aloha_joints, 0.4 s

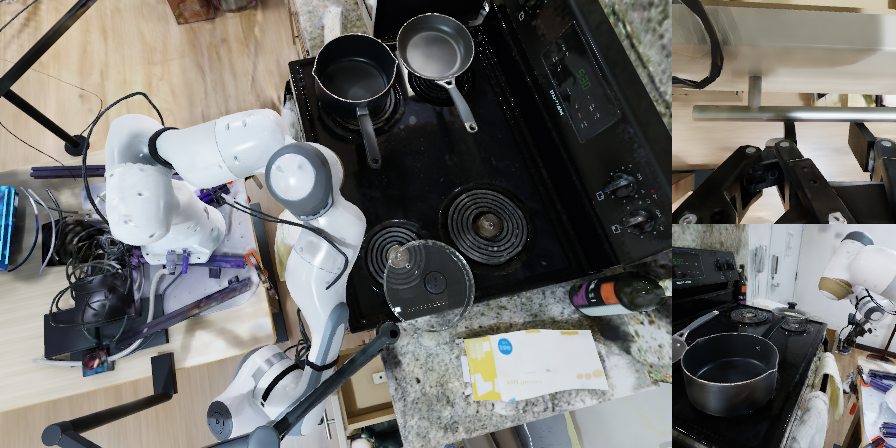R joints -4 74 -66 -131 116 102 42, 201 -482 -94, 44 -7 -89, -2 -100 7, 44. Camera 287 -370 961, 7 28 -96, 97 -25 0
[-0.066, 1.287, -1.153, -2.279, 2.018, 1.780, 0.730, 0.50]

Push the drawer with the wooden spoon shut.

[-0.074, 1.236, -1.097, -2.179, 2.076, 1.752, 0.817, 0.50]
